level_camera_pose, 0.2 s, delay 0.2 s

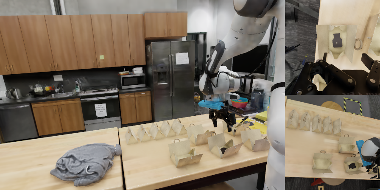R 409 418 749, 5 99 -14, -37 15 92, 89. Camera 539, -2 25 97, 100 7 0
R602605437505599486463515592089

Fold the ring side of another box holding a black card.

R607617438508598479463522590089
